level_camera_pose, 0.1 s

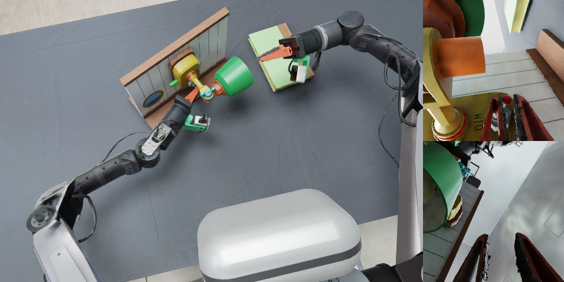R 129 740 421, -93 1 -36, 18 -86 -48, 20. L -46 889 393, 51 19 84, -17 98 -12, 9. Camera 1029, 0 96 27, 100 0 0
R532685355407501464518414452020 L488722348551519584483598488009

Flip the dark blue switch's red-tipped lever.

R532685355407501463518414452021 L488723348552519583483598488009
